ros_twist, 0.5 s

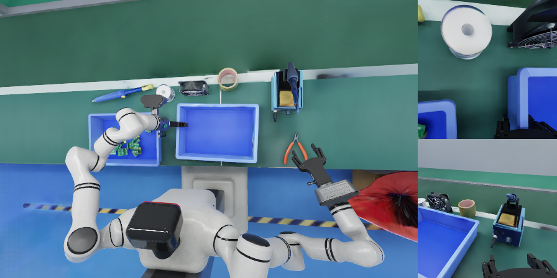R 230 -427 181, 75 29 -60, 36 -93 0, 62. L 339 65 45, 1 -24 -97, -5 -97 24, 35. Camera 294 -203 933, -2 16 -99, -1 -99 -16

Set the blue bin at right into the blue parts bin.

right_twist: {linear: {x: 0.000, y: 0.000, z: 0.000}, angular: {x: 0.00, y: 0.00, z: 0.00}}
right_gripper: {position: 0.062}
left_twist: {linear: {x: 0.003, y: 0.070, z: 0.159}, angular: {x: -0.01, y: 0.00, z: 0.03}}
left_gripper: {position: 0.036}
